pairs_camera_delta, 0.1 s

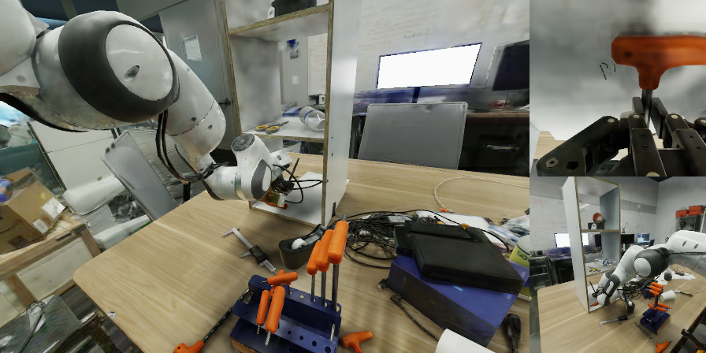R 76 62 841, 39 46 80, -85 -15 51, 10. Camera 479, -8 -90 -42

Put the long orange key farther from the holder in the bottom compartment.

position x=-8 y=+25 z=+8 rotation rx=-0.3 ry=-0.2 rz=+0.4 grip=-10
